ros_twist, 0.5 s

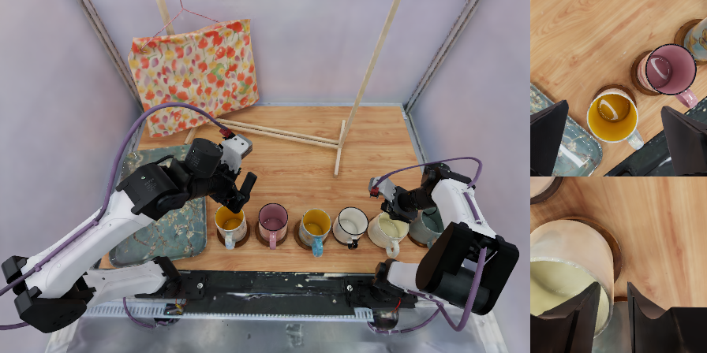R 215 -366 81, 22 32 -92, 93 -35 11, 28. L 204 105 267, 56 -46 -69, -64 -77 0, 90. Camera -117 12 856, 51 2 -86, 2 -100 -2

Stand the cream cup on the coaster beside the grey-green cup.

right_twist: {linear: {x: 0.010, y: -0.027, z: 0.157}, angular: {x: 0.16, y: -0.05, z: -0.80}}
right_gripper: {position: 0.030}
left_twist: {linear: {x: 0.000, y: 0.000, z: 0.000}, angular: {x: 0.00, y: 0.00, z: 0.00}}
left_gripper: {position: 0.090}
